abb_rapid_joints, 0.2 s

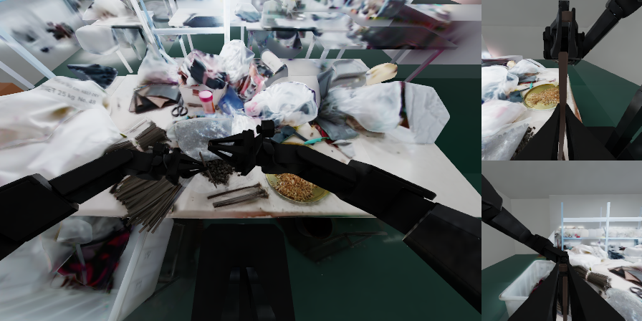R joints -33 27 64 -107 -45 25 -11, 398 85 386, 0 94 33, 100 0 -1, 12. L joints 23 -54 -50 96 32 -54 27, 402 133 271, -1 -100 0, -100 1 1, 8. Torso joints 20. Base. Camera 216 24 639, 49 -1 -87, 0 -100 1
T_ROB_R: MoveAbsJ [-32.8,27.2,63.7,-107.2,-45.2,25.2,-11.1], vmax, fine, tool0;
T_ROB_R: g_MoveTo 12.2;
T_ROB_L: MoveAbsJ [22.9,-54.1,-50.4,96.0,32.1,-53.9,26.5], vmax, fine, tool0;
T_ROB_L: g_MoveTo 7.7;
Set_torso [20.0];
Set_base [0.0,0.0,0.0];

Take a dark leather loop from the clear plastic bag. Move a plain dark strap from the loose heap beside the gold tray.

T_ROB_R: MoveAbsJ [-32.8,26.4,63.7,-106.3,-44.4,24.7,-11.3], vmax, fine, tool0;
T_ROB_R: g_MoveTo 0.0;
T_ROB_L: MoveAbsJ [23.1,-54.1,-50.5,95.9,32.1,-54.0,26.3], vmax, fine, tool0;
T_ROB_L: g_MoveTo 0.0;
